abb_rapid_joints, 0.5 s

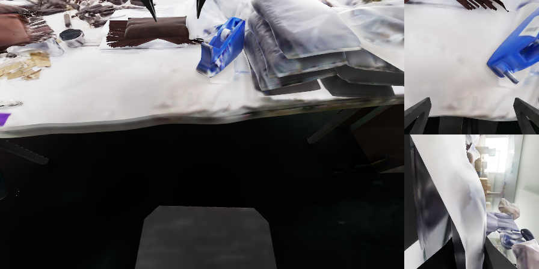R joints 7 54 -36 -106 34 35 -19, 531 -500 166, 98 18 -8, 8 1 100, 23. L joints 107 -18 -100 81 115 71 -69, 657 94 174, 20 2 -98, 16 -99 1, 99. Torso joints 160. Base. Camera 218 23 337, 52 1 -86, 2 -100 0
T_ROB_R: MoveAbsJ [6.8,53.9,-35.5,-105.6,34.0,35.2,-18.6], vmax, fine, tool0;
T_ROB_R: g_MoveTo 22.8;
T_ROB_L: MoveAbsJ [106.5,-17.7,-100.2,81.3,115.0,70.9,-69.2], vmax, fine, tool0;
T_ROB_L: g_MoveTo 99.4;
Set_torso [160.0];
Set_base [0.0,0.0,0.0];

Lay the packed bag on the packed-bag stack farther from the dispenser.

T_ROB_R: MoveAbsJ [7.6,53.4,-35.2,-106.0,34.7,34.7,-18.6], vmax, fine, tool0;
T_ROB_R: g_MoveTo 0.0;
T_ROB_L: g_MoveTo 99.3;
